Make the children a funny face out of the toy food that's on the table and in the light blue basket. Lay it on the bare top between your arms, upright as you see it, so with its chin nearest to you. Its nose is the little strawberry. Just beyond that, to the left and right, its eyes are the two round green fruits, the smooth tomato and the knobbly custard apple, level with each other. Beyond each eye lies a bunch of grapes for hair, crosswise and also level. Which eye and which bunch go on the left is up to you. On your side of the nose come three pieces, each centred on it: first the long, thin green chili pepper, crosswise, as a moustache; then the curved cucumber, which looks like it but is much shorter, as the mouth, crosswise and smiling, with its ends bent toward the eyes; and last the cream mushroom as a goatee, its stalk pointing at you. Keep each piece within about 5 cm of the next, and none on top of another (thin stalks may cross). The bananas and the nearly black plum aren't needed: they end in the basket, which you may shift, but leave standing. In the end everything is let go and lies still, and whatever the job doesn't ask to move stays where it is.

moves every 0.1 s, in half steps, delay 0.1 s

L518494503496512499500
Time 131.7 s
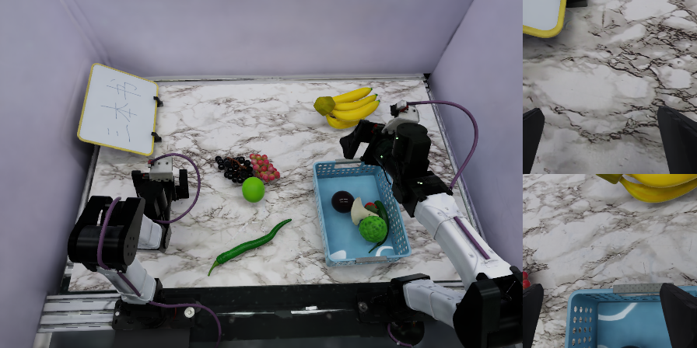C561 R559691380478538590594534509090 L426731378489526596599511508089

L534486503492526499500
L548478505488540498500
L555464512488550498500
L556462517488554500500
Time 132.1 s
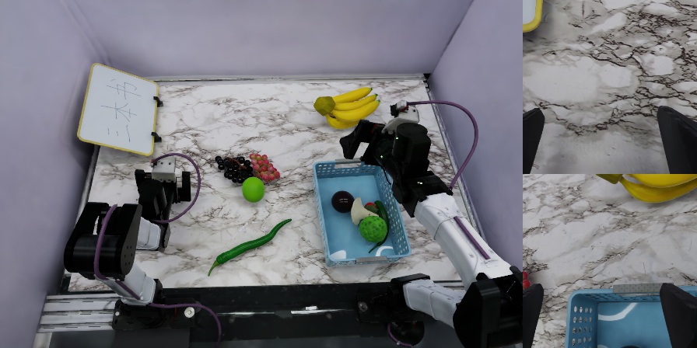C561 R559691380478538590594534509090 L430731377499531595599510498089

L559474511484558502500
L562484504479560503500
L561484499479562505500
L561478499481562505500
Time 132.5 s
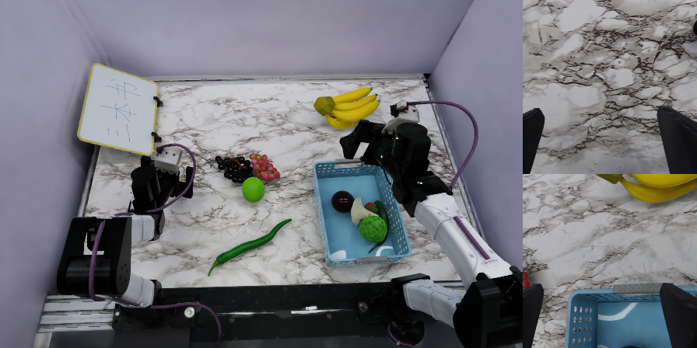C561 R559691380478538590594534509090 L437728380521538590596508474089

L561474497483562505500
L561474495483562507500
L560474493483562507500
L558476491482562509500
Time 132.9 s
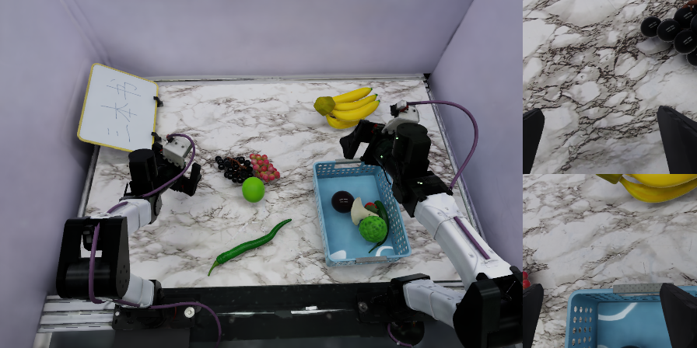C561 R559691380478538590594534509090 L446723381545546576584508446089

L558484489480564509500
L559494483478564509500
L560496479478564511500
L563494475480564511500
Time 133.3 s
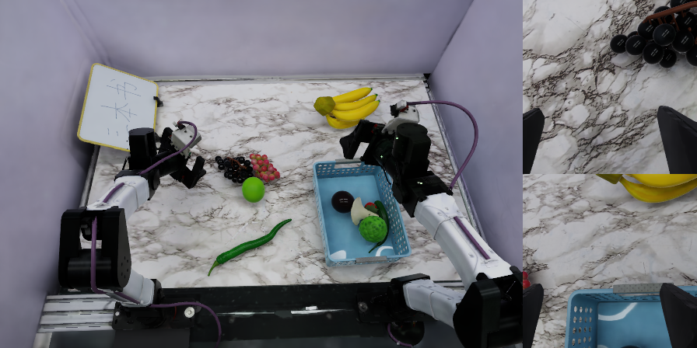C561 R559691380478538590594534509090 L451720383559554560567507426089

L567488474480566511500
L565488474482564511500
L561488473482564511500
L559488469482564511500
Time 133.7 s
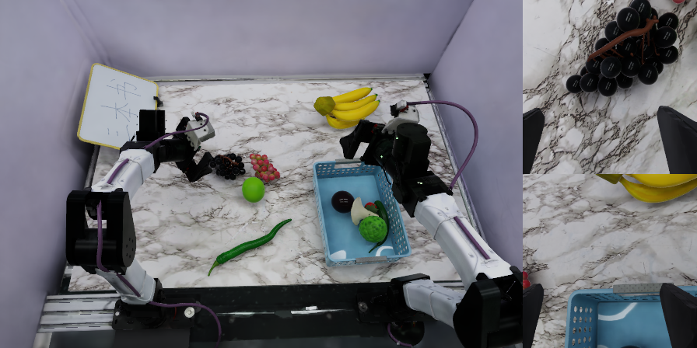C561 R559691380478538590594534509090 L460717385568562539544507411089

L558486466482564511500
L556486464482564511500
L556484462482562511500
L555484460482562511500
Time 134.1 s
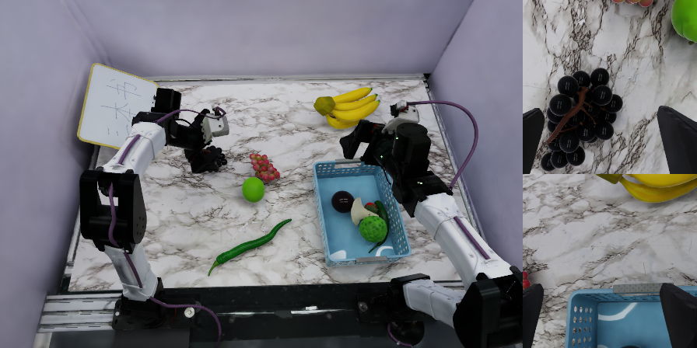C561 R559691380478538590594534509090 L467714386570569517517506402089

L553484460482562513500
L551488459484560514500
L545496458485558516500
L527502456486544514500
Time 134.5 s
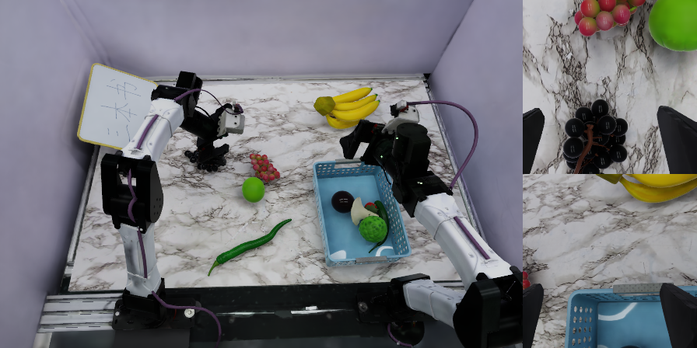C561 R559691380478538590594534509090 L476712387567574497489505401089

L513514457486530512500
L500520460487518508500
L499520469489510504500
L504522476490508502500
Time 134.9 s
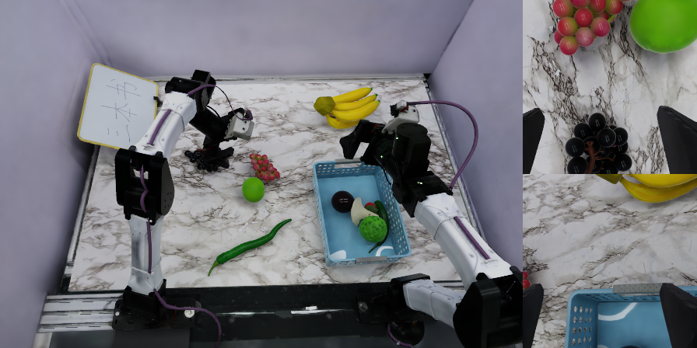C561 R559691380478538590594534509090 L478713385563576488478503402089

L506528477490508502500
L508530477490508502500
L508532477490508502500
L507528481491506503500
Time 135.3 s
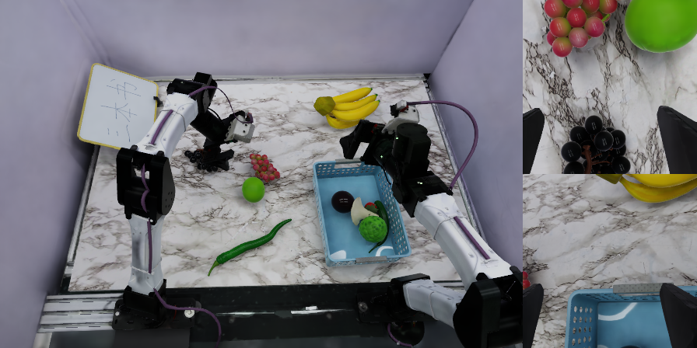C561 R559691380478538590594534509090 L478716383562577486476501403089

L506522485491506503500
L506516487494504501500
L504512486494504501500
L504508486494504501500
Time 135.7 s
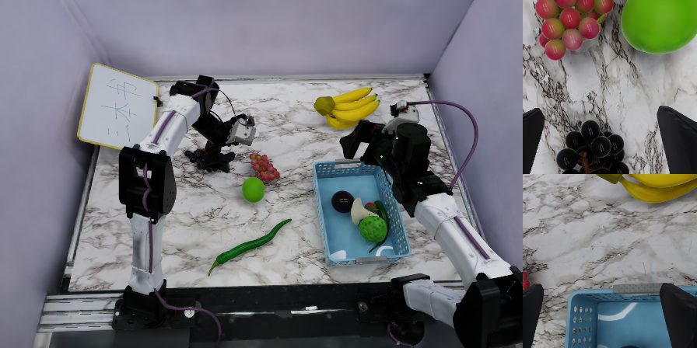C561 R559691380478538590594534509090 L479717383562577485475501403089

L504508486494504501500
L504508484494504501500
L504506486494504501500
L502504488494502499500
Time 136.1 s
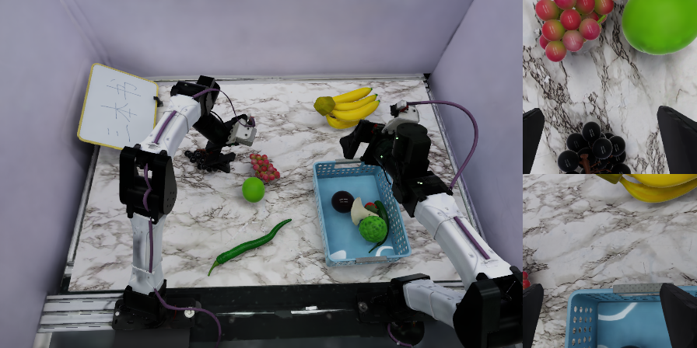C561 R559691380478538590594534509090 L479718383561577484474501403089

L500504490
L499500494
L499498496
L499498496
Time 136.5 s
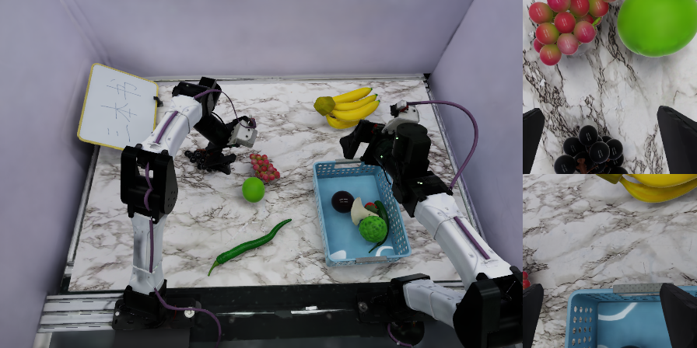C561 R559691380478538590594534509090 L479719382561577483474499404089

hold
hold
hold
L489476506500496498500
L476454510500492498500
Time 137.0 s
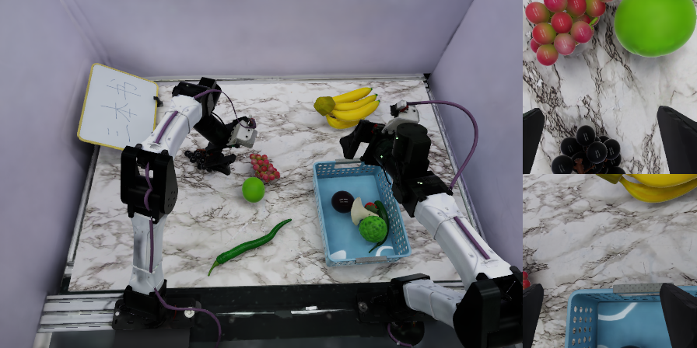C561 R559691380478538590594534509090 L479719382561577482474498404089

L454448523500484498500
L429448538502478498500
L419464540500474498500
L418494536498474500500
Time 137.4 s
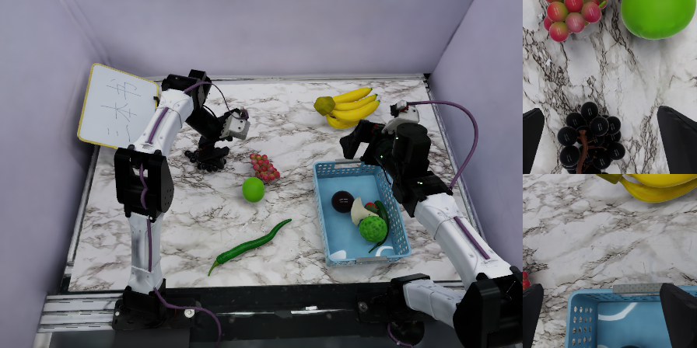C561 R559691380478538590594534509090 L473713385562577487480499402089

L426520535498474498500
L439530531498476498500
L458556526500482498500
L476570525504486499500
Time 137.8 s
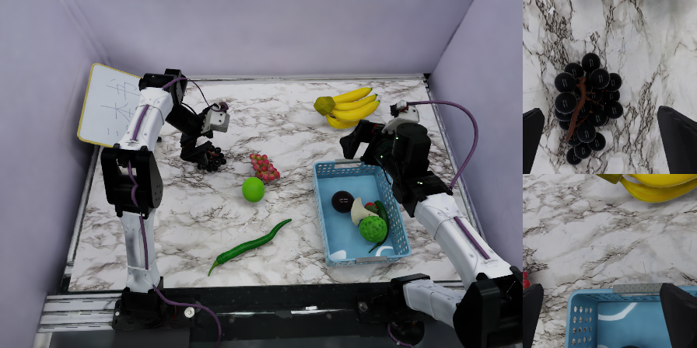C561 R559691380478538590594534509090 L461715388563577491491496400089

L490576523506490499500
L496568526509492497500
L497552532512494498500
L494548523508494501500
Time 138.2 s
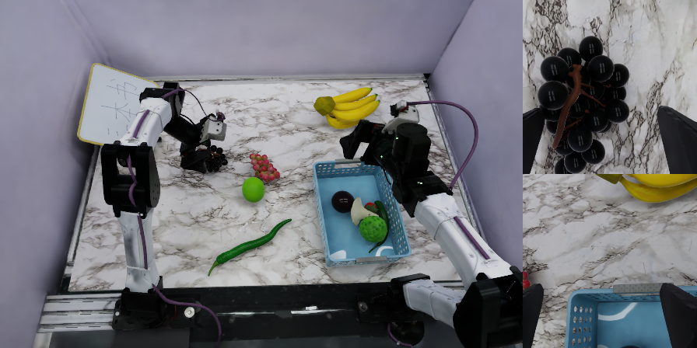C561 R559691380478538590594534509090 L460727388564577493494496400089

L493536519506494501500
L493532519506494501500
L493528519506494501500
L493526517504494501500
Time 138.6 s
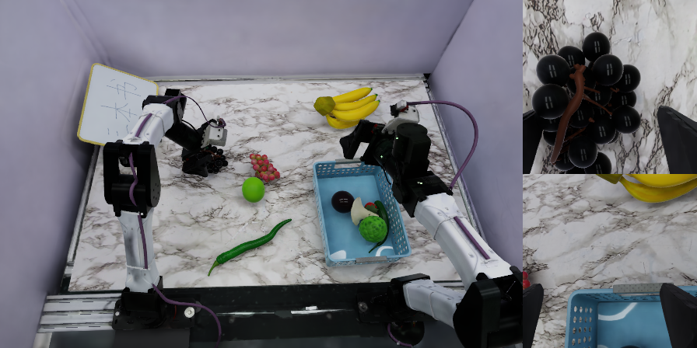C561 R559691380478538590594534509090 L460733388564576493494497400089

L493524517504494501500
L494522515504494501500
L494522513502494500500
L492522515502494500500
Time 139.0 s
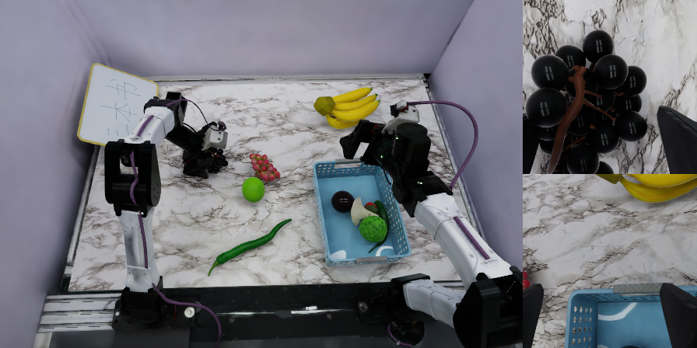C561 R559691380478538590594534509090 L460736389564576494494497400089

L492520515502494500500
L492514513502494500500
L492508511502494500500
L492504513504494501500
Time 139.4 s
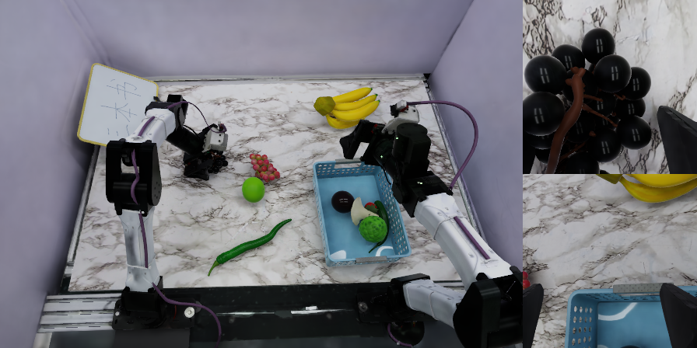C561 R559691380478538590594534509090 L460738389564576494494497400089

L492502513504494501500
L492502511502494500500
L494500511
L495498509
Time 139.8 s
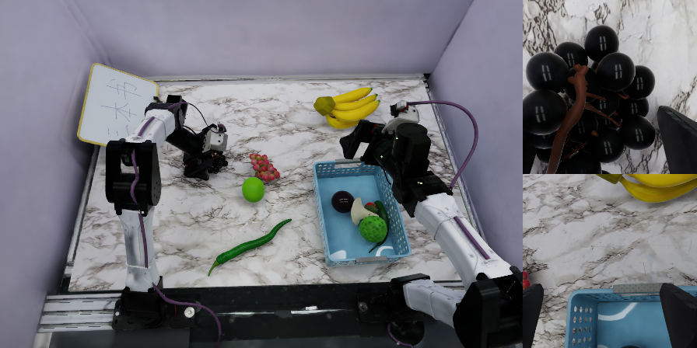C561 R559691380478538590594534509090 L459739390564576495495497400089

L499498506
hold
hold
L500498502502502502460
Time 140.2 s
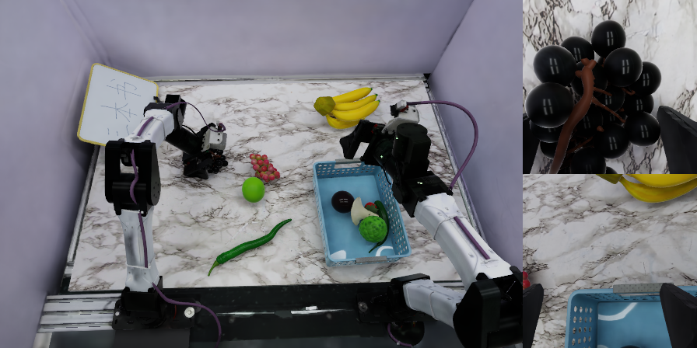C561 R559691380478538590594534509090 L459739390564576496497497400089

L500498502502502502460
L500498502502502502460
L500498502502502500460
L500498502502502502460
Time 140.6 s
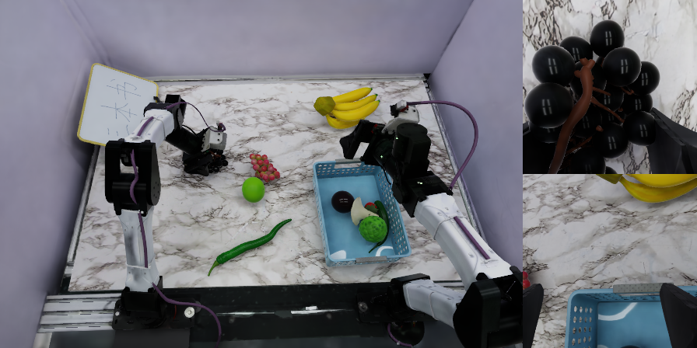C561 R559691380478538590594534509090 L459739390564576496497497400066

L500498502502500502460
L500488502
L500476502
L500460502
L502446502
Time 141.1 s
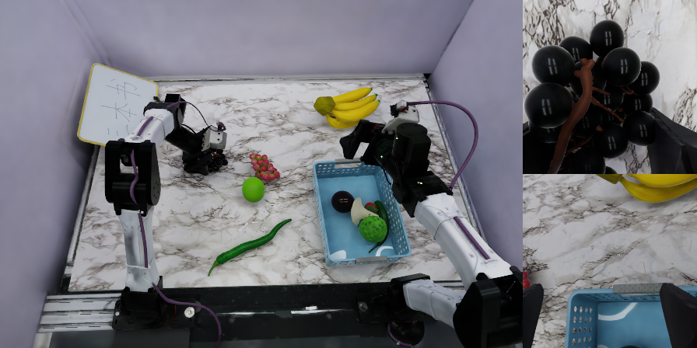C561 R559691380478538590594534509090 L458738391564577497497498400066

L503432496
L501420492
L500434488
L500450486
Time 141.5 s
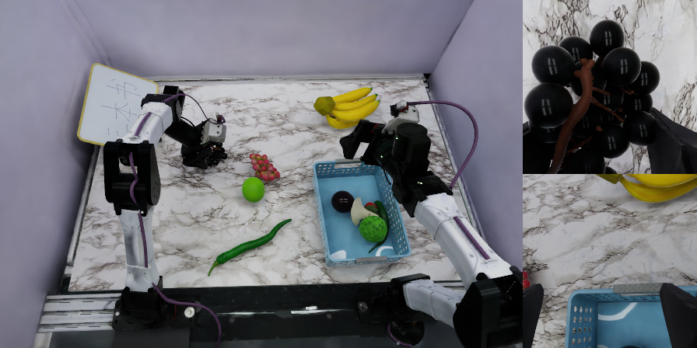C561 R559691380478538590594534509090 L458730393564577498497499400066

L500466484
L502470486
L501470492
L501468494
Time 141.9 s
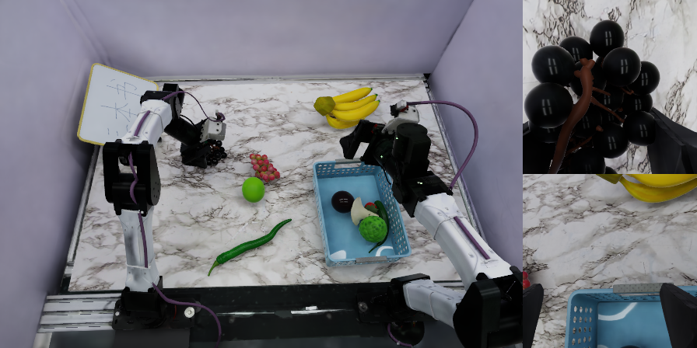C561 R559691380478538590594534509090 L458730392564577496497497400066

L501470496
L500472498
L500482500
L500494500
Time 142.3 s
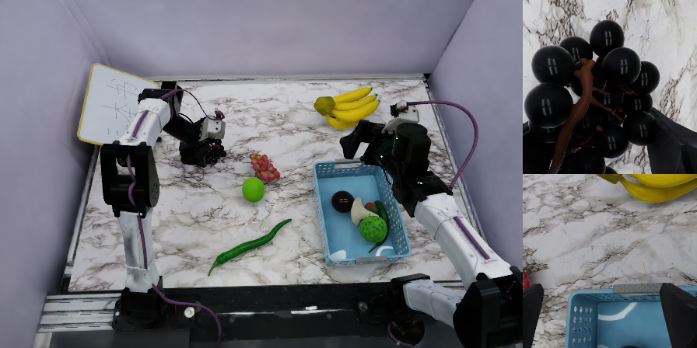C561 R559691380478538590594534509090 L458726391564577497497499400066

L500506500
L500508500
L500508500
L500508500
L500508500
L500508500
L500508500
L500508500
L500508500
L524510516498494500490
L548512532498490500490
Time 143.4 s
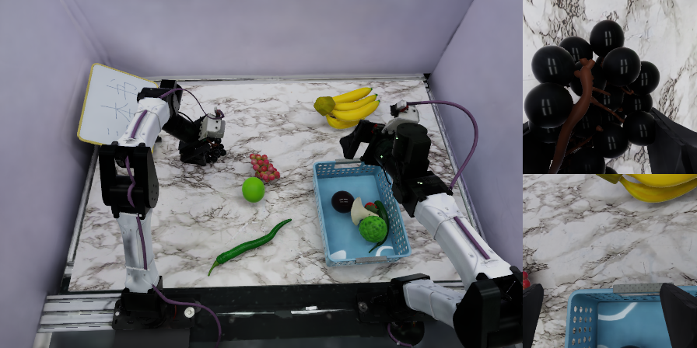C561 R559691380478538590594534509090 L458725391564577498498499400066

L567516549498482500490
L583520563500478498490
L578522561500476500490
L562530558500476500490
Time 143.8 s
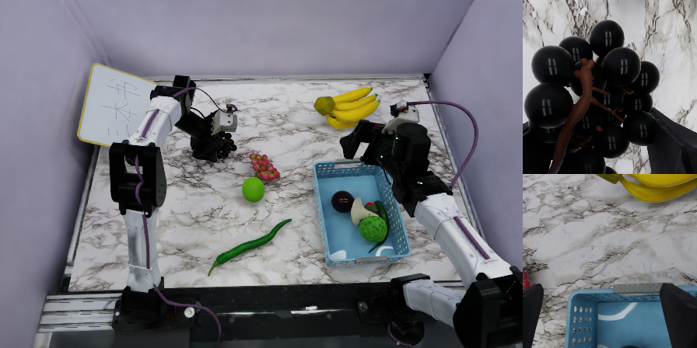C561 R559691380478538590594534509090 L467726396564577500504498400066

L546534554502476500490
L537536548502480500490
L526530538504484499490
L519532531504490499490
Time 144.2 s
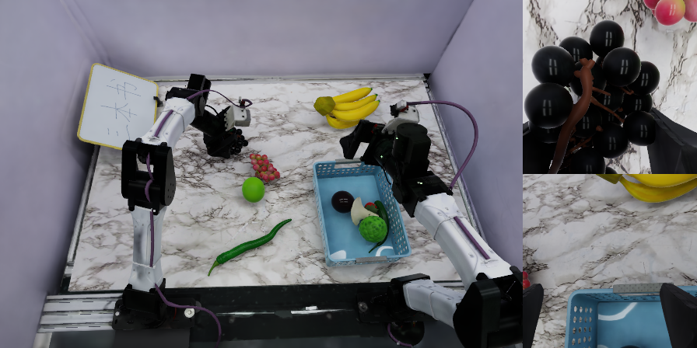C561 R559691380478538590594534509090 L475731401563578506514496401066

L514530526504494499490
L509534520
L508540513
L508542511
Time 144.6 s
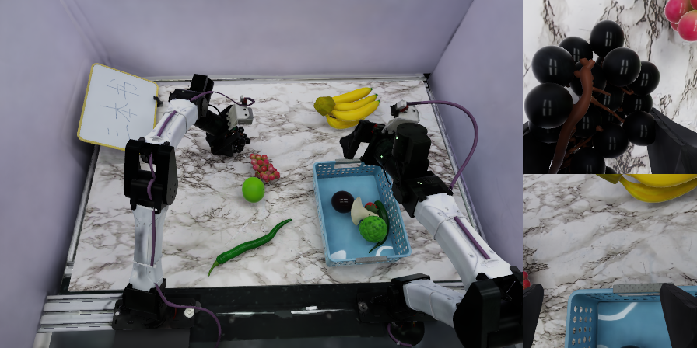C561 R559691380478538590594534509090 L475732403563577508517497401066

L507542507
L507544505
L508540503
L507534505
